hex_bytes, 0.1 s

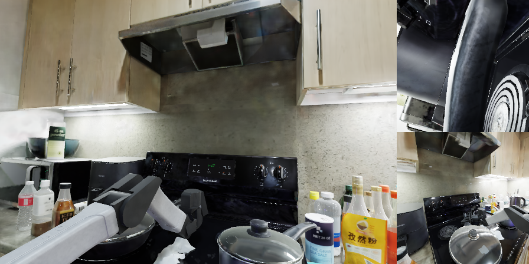R -146 247 823, -56 -2 83, 24 95 18, 17. Camera 317, 0 -8 100, 100 -3 0

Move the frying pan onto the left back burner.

8027F68028028017F2FFF
